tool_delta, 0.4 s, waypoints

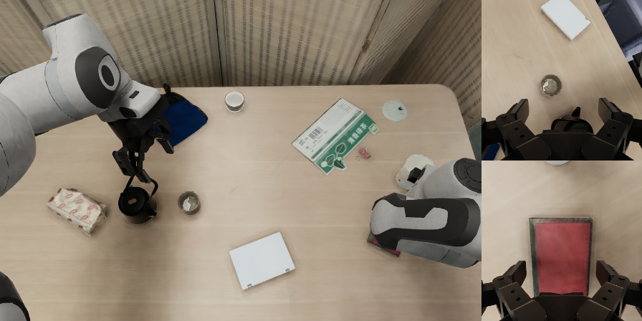R 377 842 211, 0 100 0, 87 0 -49, 85. L -194 676 306, 29 88 -37, -41 -24 -88, 85. Camera 880, -2 91 42, 100 2 0

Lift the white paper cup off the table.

R497500468500500500500 L500500500500500500501
